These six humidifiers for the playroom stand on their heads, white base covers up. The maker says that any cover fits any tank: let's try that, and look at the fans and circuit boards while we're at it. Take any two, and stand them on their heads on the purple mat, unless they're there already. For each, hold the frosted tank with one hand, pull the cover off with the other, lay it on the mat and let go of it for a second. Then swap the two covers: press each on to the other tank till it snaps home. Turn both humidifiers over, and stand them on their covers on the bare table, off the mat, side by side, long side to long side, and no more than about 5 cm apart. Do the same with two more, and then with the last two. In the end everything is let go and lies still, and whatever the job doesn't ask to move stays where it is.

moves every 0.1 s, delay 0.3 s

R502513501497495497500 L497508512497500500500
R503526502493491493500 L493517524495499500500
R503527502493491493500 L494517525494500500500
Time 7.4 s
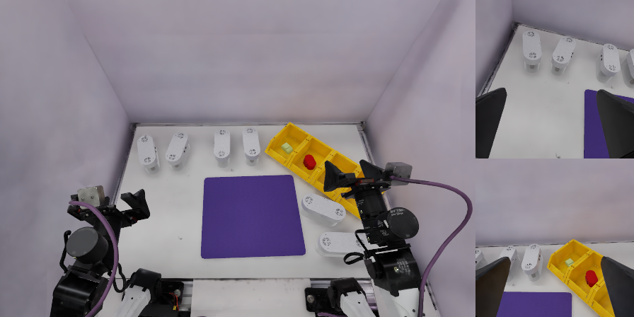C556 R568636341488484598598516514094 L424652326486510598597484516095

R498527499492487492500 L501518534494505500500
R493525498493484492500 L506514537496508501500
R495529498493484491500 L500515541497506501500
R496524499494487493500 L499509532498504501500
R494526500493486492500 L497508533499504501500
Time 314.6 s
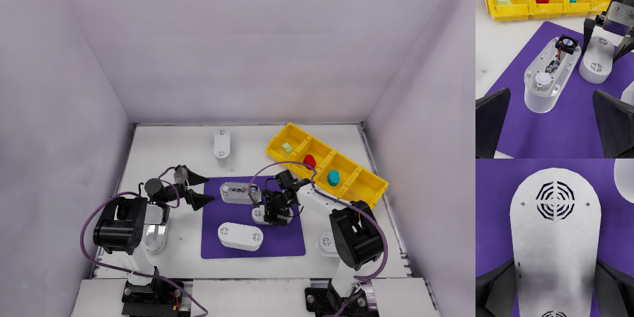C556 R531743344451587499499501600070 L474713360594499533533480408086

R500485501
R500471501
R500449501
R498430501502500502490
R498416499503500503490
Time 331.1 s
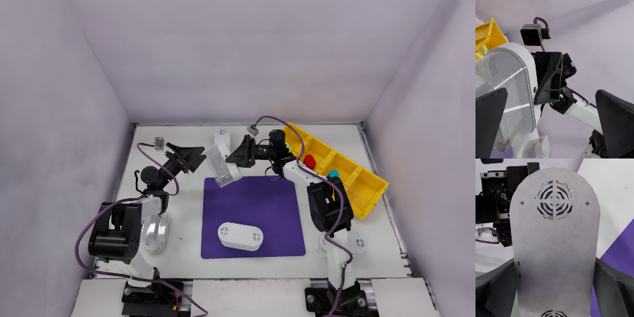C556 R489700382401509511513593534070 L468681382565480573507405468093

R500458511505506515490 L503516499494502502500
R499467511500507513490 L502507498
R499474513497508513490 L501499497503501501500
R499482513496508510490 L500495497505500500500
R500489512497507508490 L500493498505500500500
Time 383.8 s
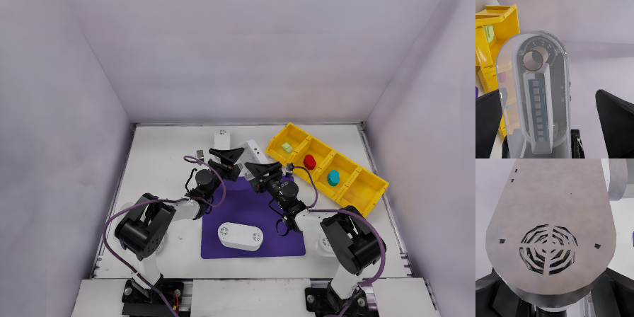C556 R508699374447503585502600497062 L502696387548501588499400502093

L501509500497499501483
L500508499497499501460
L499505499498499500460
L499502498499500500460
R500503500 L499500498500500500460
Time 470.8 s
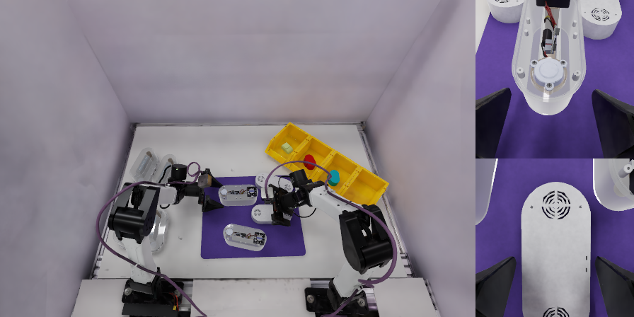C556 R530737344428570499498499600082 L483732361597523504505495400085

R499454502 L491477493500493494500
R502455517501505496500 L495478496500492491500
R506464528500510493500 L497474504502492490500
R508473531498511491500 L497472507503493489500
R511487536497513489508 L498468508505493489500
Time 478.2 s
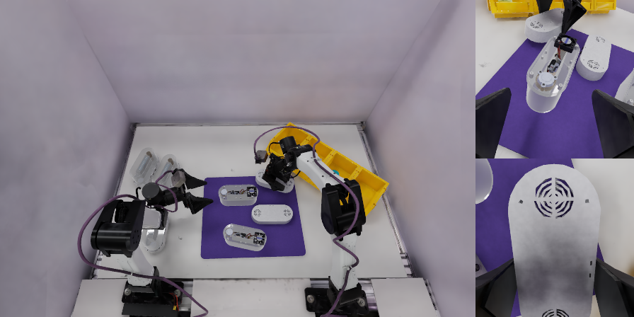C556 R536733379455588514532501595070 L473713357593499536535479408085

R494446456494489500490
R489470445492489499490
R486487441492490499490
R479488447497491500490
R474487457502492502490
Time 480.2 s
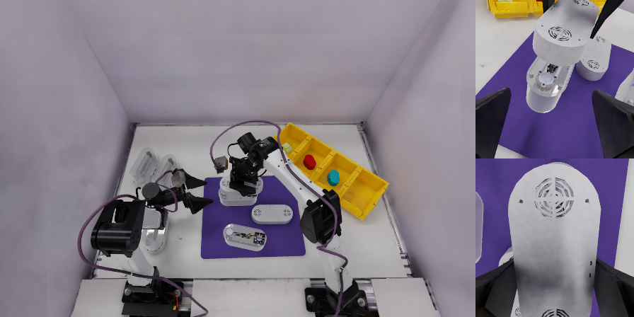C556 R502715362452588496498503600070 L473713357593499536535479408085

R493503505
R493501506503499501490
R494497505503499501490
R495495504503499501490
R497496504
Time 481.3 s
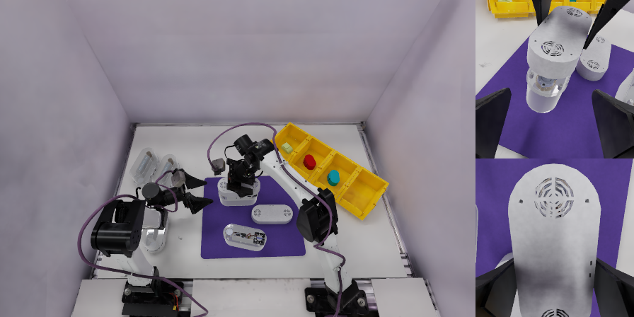C556 R499718363452588496496503600070 L473713357593499536535479408085

hold
hold
hold
hold
R501502498
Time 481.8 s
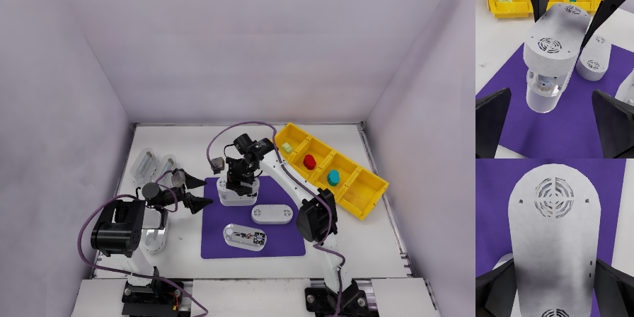C556 R498717363452588497496501600070 L473713357593499536535479408085

R501504498
R502506496
R503508495
R503509493
R503505494
R502499495
R501496496
R501492496
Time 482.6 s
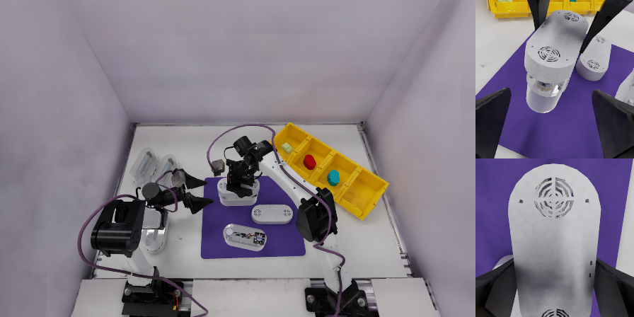C556 R499721363453588496496503600070 L473713357593499536535479408085

R501490496
R502491495
R502491495
R502490496
R500489498
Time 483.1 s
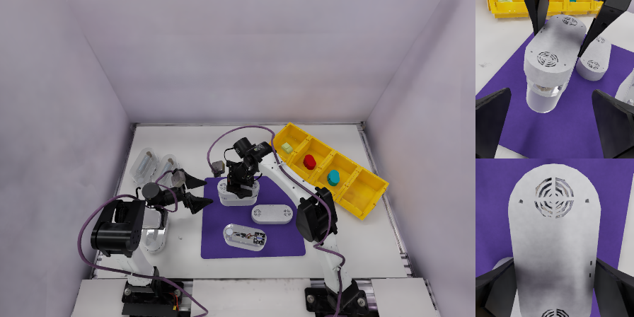C556 R499723363453588496496503600070 L473713357593499536535479408085

R500492499
R500497499
R500503499
R500505500
R500505500
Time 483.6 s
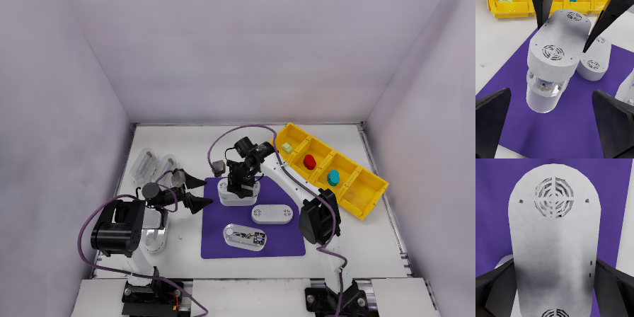C556 R499719362452587498496501600070 L473713357593499536535479408085

R500504500
R500504500
R500504500
R500504500
R500504500
R500504500
R500504500
R500504500
R500504500
R500503500
R500503500
R500503500
R500502500
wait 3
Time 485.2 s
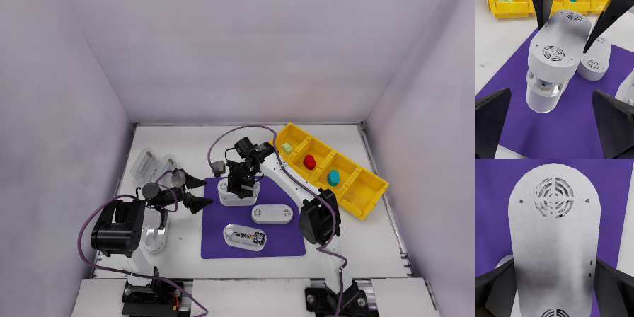C556 R499720362452588497496501600070 L473713357593499536535479408085

hold
R500501500
R500503501500501500490
R500505501
R500506500
R500508500
R500509500
R500507500
R500507500
R500508500
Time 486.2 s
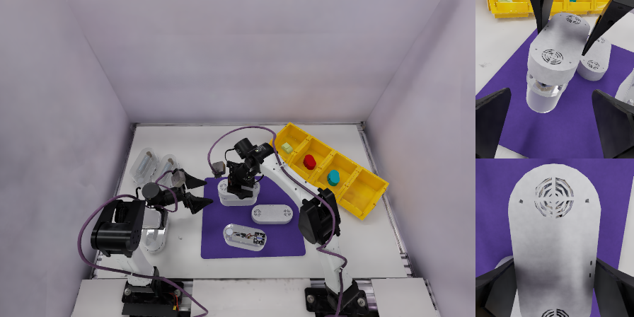C556 R499721362452588497496501600070 L473713357593499536535479408085

R500507500
R500506501
R500507500
R500507500
R500507500
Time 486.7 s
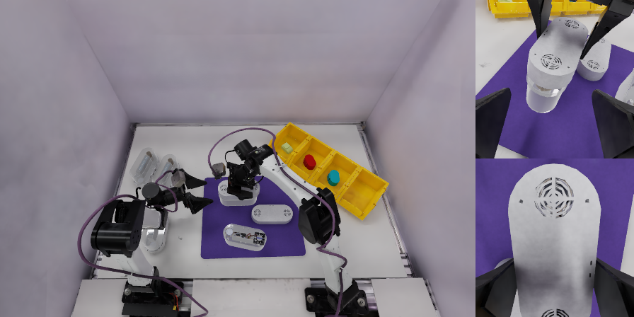C556 R499724362452588497496501600070 L473713357593499536535479408085

R499506500
R499506500
R499506500
R499507499
R499507500
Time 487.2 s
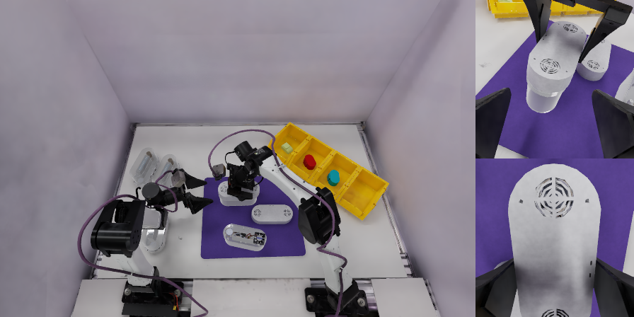C556 R499726362452588497496501600070 L473713357593499536535479408085

R500507500
R501508500
R501509500
R500500500500500500490
hold
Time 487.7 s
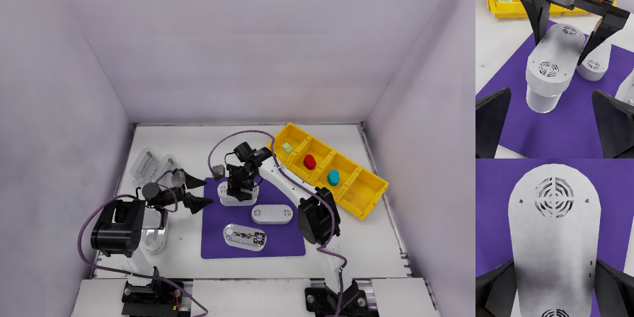C556 R499727362452588497496501600070 L473713357593499536535479408085

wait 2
R500503500
R500505500
R502510497498500498490
R505516495496500496490
R506522493495500495490
R508527491494500493490
R509532489493500492490
R511536488492500491490
R511537487492500491490
R512539486491500490490
R513538485491500490490
R514540484490500489490
R515543483490500489490
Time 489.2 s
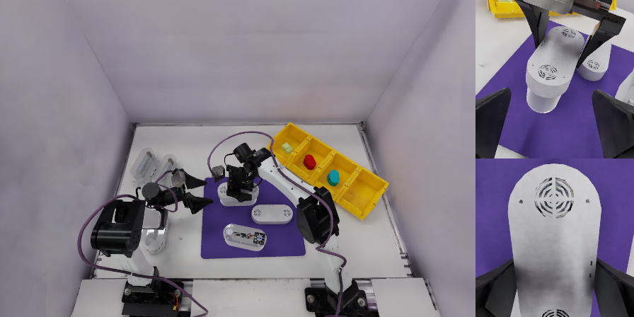C556 R499728362452588497496502600070 L473713357593499536535479408085

R515543483490500489490
R515545482489500488490
R516546481489500488490
R516546481489500488490
R515546481489500488490
R515546481489500488490
R516546480489500488490
R515546480489500488490
R515546481489500488490
R515546481489500488490
R515546481489500488490
R513538484491500490490
R510530487493500492490
R508522490494500494490
R505515493496500496490
R503507497498500497490
R501500500500500499490
R502500500500500499517
R502501500500500499517
R502501500500500499517
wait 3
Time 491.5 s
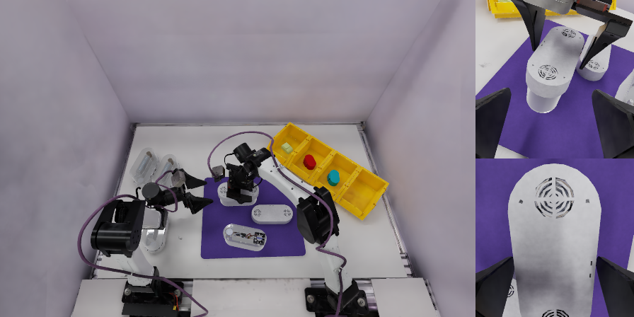C556 R499728362452588497496502600086 L473713357593499536535479408085

hold
hold
hold
R501493499
R500485499
R500470500
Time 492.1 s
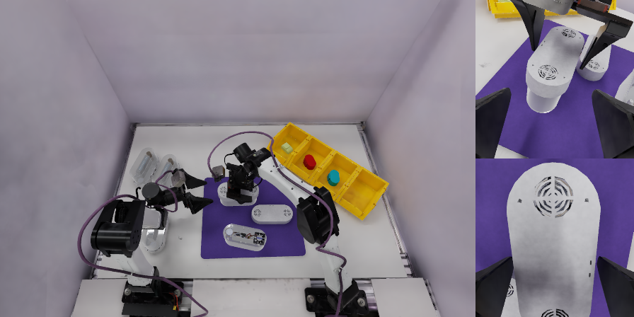C556 R499728362453588497496501600086 L473713357593499536535479408085

R499457501
R500460500
R511464491
R522471483497500497500
R526476481497500497500
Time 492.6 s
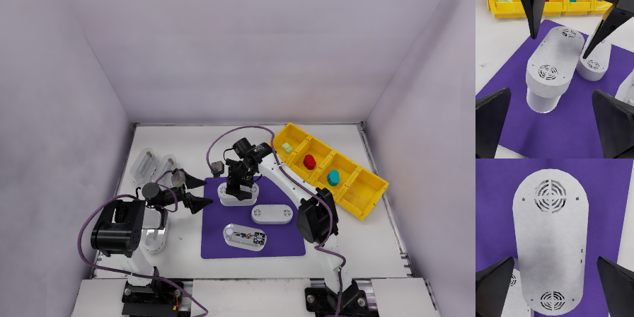C556 R498720363452588498496500600086 L473713357593499536535479408085

R532472479499500498500
R540469478
R545470478503502501500
R546474479504502501500 L501499489500501501500
R544480480504501502500 L502498479500503502500
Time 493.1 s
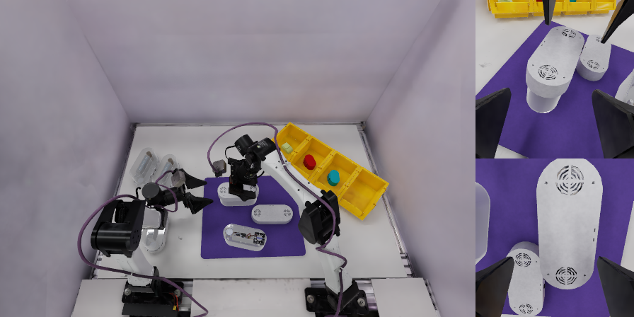C556 R503714358456590493495505600086 L473713357593499536535479408085

R538485484505500502500 L502498471500504502500
R535498486505500502500 L503501461499505503500
R532507488505500502500 L504505453497507503500
R530514488505500502500 L505507448495508504500
R522521494505500502500 L506506446496509504500
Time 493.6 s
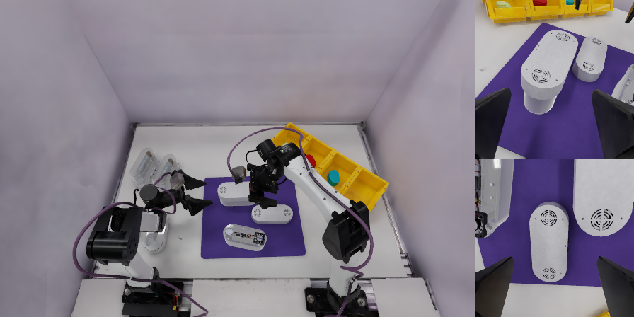C556 R520709348458590493497506600086 L473710353594498535534483408085

R514524500506500503500 L506508448495510504500
R508524504507500503500 L505512452493509504500
R505520506507500503500 L505515459491508504500
R503514508507500503500 L504517464490507503500
R502508510507501503500 L504518468490506503500
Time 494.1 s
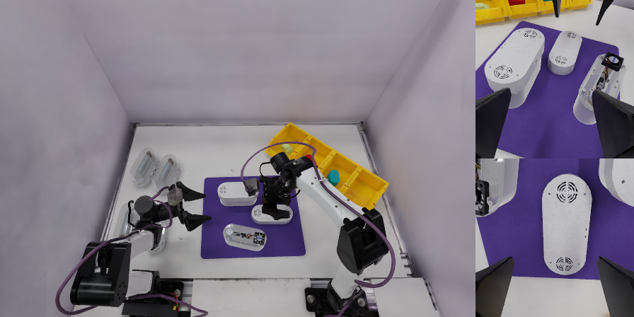C556 R530719342460591492498508600086 L474705337596500529529488405085

R501506509507501503500 L503519471490506503500
R502506507505501502500 L503518474491505502500
R503505506504501502500 L503517477492505502500
R503504505504501502500 L503517478491505502500
R503506504503501502500 L503515479492505502500
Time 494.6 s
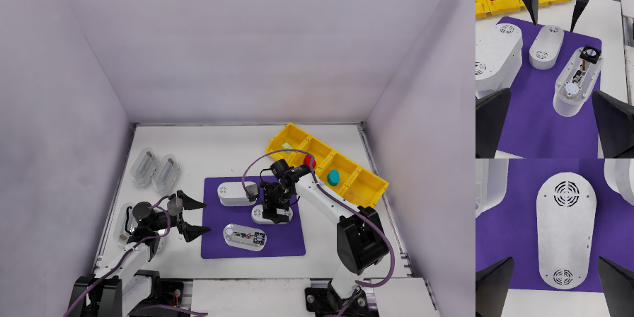C556 R531727342459591494497505600086 L475705328597503525525488404085

R503508503503501501500 L502514479493505502500
R503506504503501501500 L502514481493505501500
R503503504503501501500 L502516484493504501500
R503501503 L502516487493504501500
R503500502 L502515488493504501500
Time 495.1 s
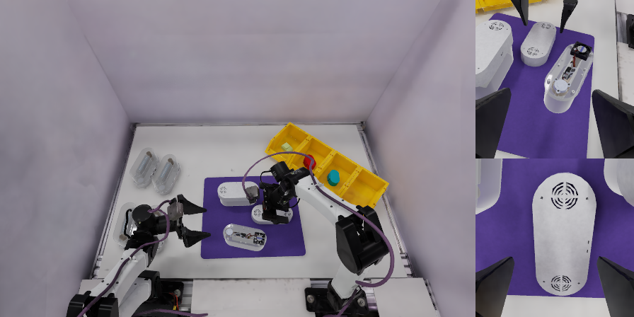C556 R531730343459591496497503600086 L475705324597505523523488404085

R503500501 L502514489494504501500
R503500501 L502513490495504500500
R503499501 L502511491495503500500
R502497502 L501508494497502500500
R501496502 L501502498
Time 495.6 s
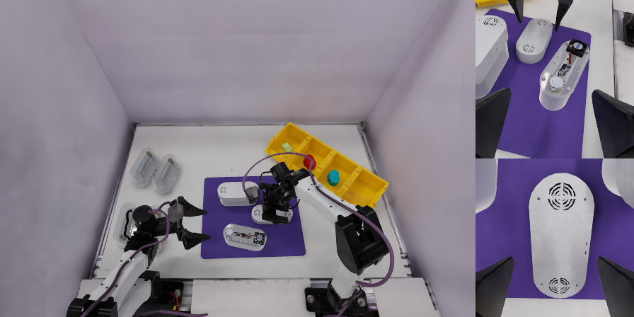C556 R531731343458591496497503600086 L475706322597506522522485404085

R500496501
R500496500
R500498500
hold
hold
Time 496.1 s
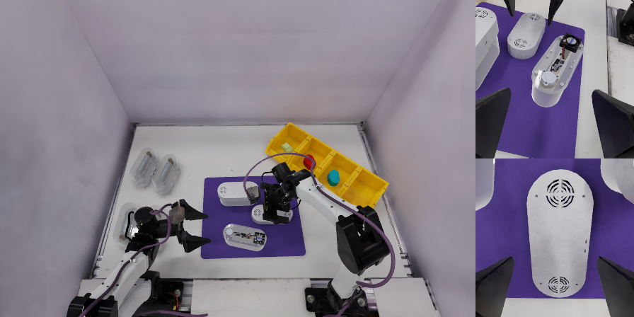C556 R531730343458591498498501600086 L476708320598506519520482404085

hold
R500510502499501500500
R500518504
R500519504
R499522503
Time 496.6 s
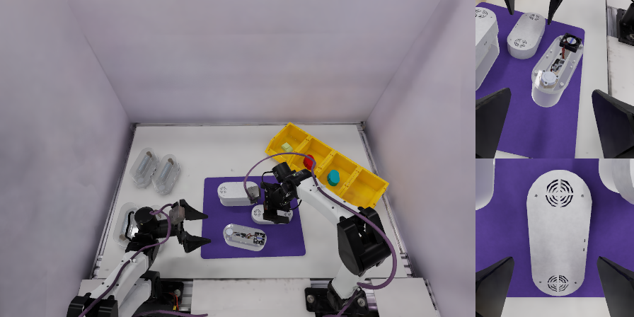C556 R531730343458591498498501600086 L476708320598506519520482404085

R499524502
R499525500
R499524500497500499500
R499521500
R498519501
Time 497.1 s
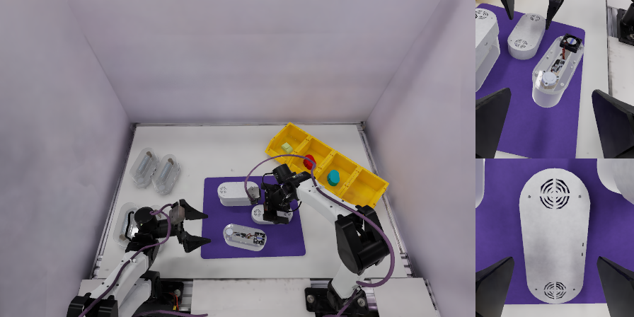C556 R532735344457590499498500600086 L476708320598506519520483404085

R499518500
R499518499
R499519499
R500516498
R500514499
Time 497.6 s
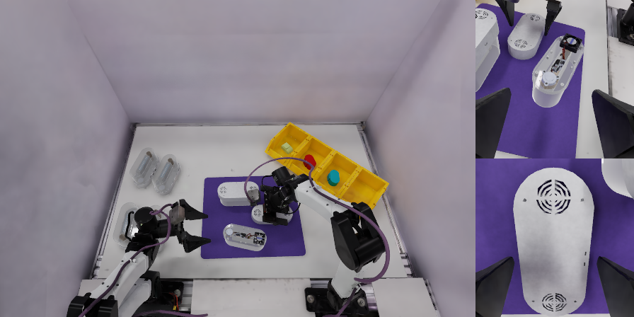C556 R532738345457590499498500600086 L476708320598506519520483404085

R499511498
R499511498
R500511498497501499500
R500511497497501499500
R500510497497500499500
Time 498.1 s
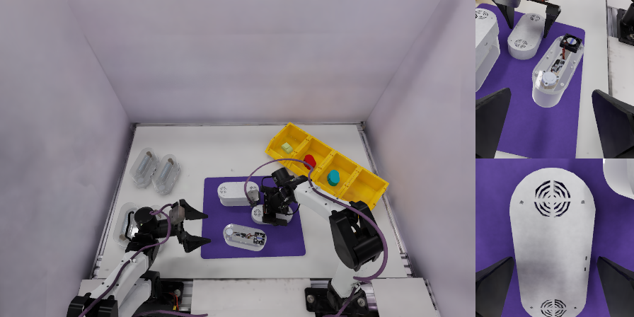C556 R532740345457590500498500600086 L476708320598506519520483404085

R500506498
hold
hold
hold
R499500500500500500460
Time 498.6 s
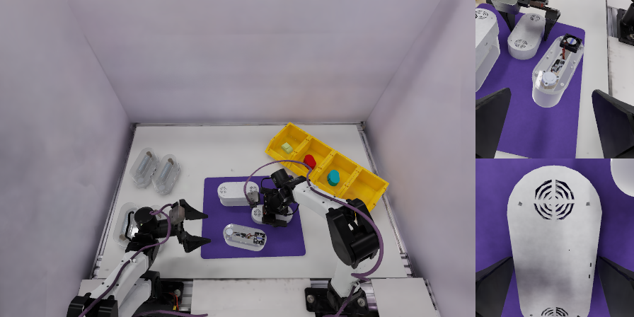C556 R532743344458591498498502600086 L476708320598506519520483404085

R499499500500500500460
R499499499500500500460
R499499500500500500460
R499499500500500500460
R499499500500500500460
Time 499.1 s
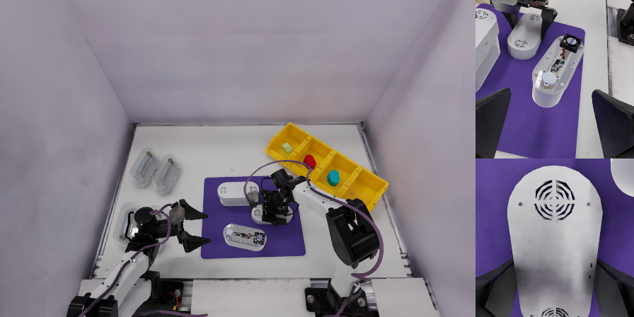C556 R532743344458591498498502600070 L476708320598506519520483404085

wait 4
R499487500
R499475500
R496455497500503500490
R492435497501505501490
R484422492502506501490
R479416486503507502490
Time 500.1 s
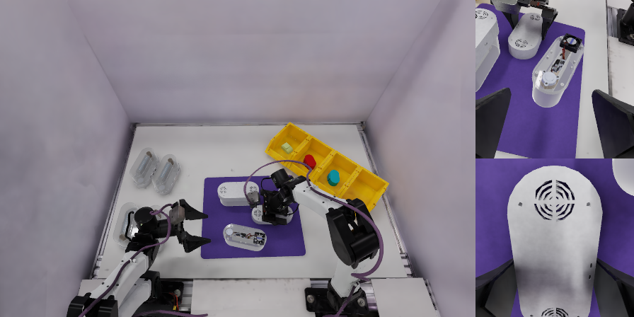C556 R532742344459591496498504600070 L476708320598506519520483404086

R472422473502507501490
R471430465500508500490
R469437461499509499490
R468440461499510499490
R469450463500511500490
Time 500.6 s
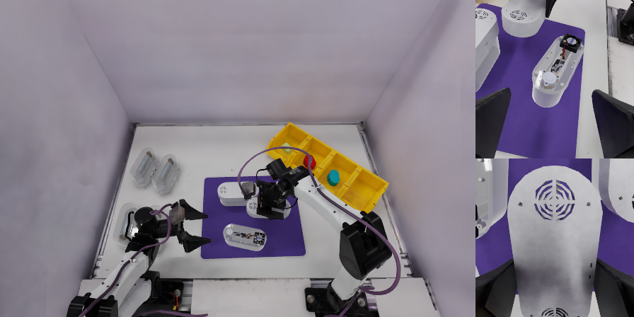C556 R525720341457590500503501600070 L476708320598506519520483404086

R470460464501511500490
R475468468501511501490
R480487476502511501490
R485499485503510503490
R488508491504509503490
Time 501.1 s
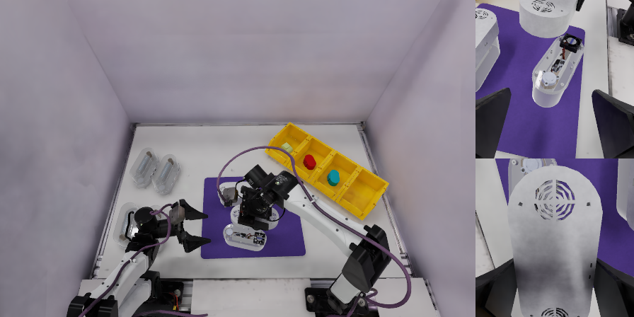C556 R512707327460592500509504600070 L476708320598506519520483404086

R490509495505507504490
R489505500506506505490
R490502503506504506490
R491499504506504506490
R492496504506503506490
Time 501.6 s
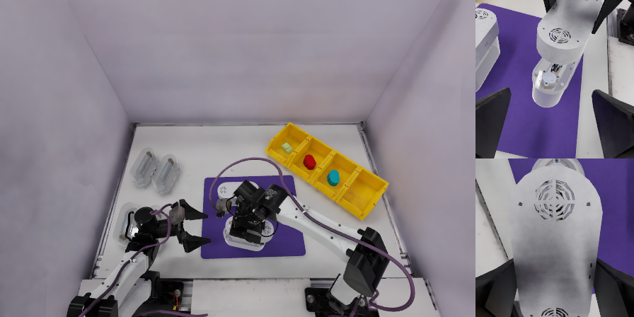C556 R508714319464593501517505598070 L476708320598506519520483404086

R492495503506502506490
R493494502506502506490
R493494502505501505490
R493493502505501505490
R492491502505501505490
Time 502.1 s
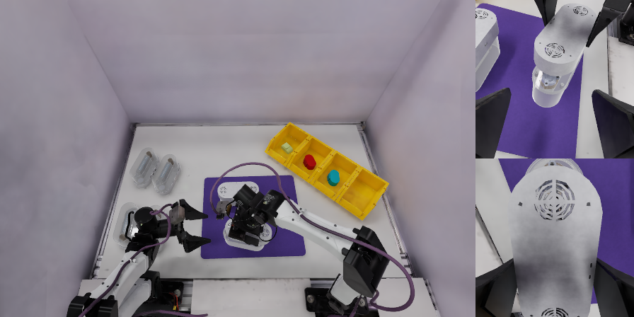C556 R508719320464593503520505598070 L476708320598506519520483404086

R493491502505501505490
R494489501505501504490
R494488501505501504490
R494487501505501504490
R494487501504501504490
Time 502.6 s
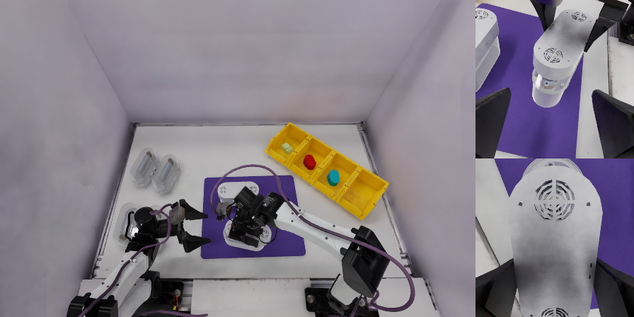C556 R507721320463593504521504598070 L476708320598506519520483404086

R495488501504501504490
R497491502503500503490
R498495501
hold
hold
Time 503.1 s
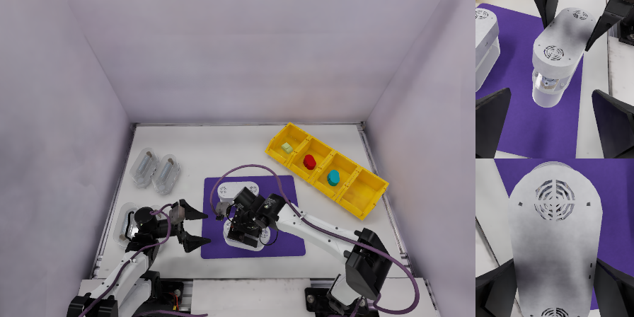C556 R506718320460591507521501598070 L476708320598506519520483404086

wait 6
R500503500
R499505499
R499507499
R499508498499499500490
R499509498
R498509498
R498507499
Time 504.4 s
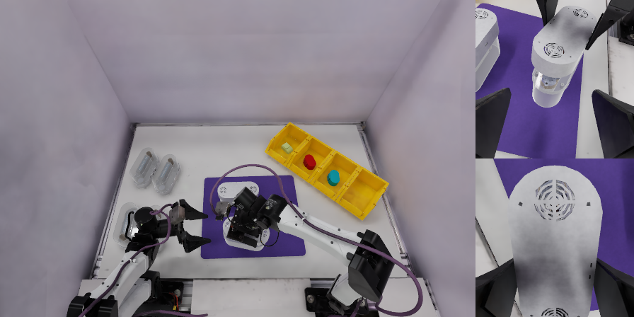C556 R505718320459591508521500598070 L476708320598506519520483404086

R498506499
R499505499
R499505499
R500505499
R500504499
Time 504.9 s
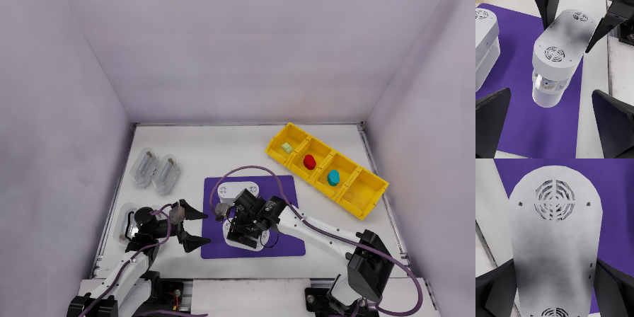C556 R505719319459591509521500598070 L476708320598506519520483404086

R500504499
R500504499
R500503499
R500502499
hold
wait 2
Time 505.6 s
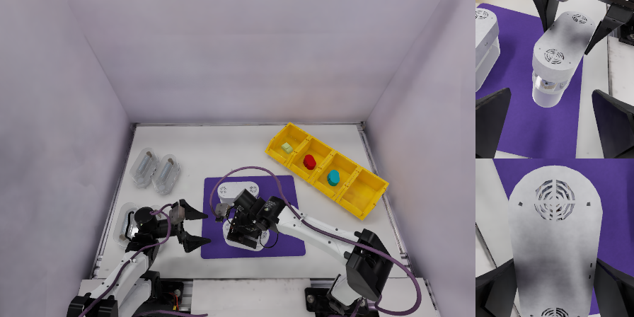C556 R505720319459591508521501598070 L476708320598506519520483404086

R499502500499499501490
R499504500
R499505500
R499506501
R500505502
R500505502
